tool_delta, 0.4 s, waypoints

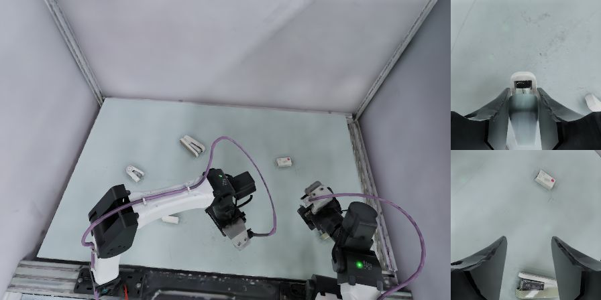R 259 734 302, -35 41 84, 78 -37 50, 49. L 9 847 296, 15 98 -10, -81 6 -58, 27. Camera 938, 2 84 54, 100 -2 0

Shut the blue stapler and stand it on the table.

R489533483493497531501 L548485534490505543491
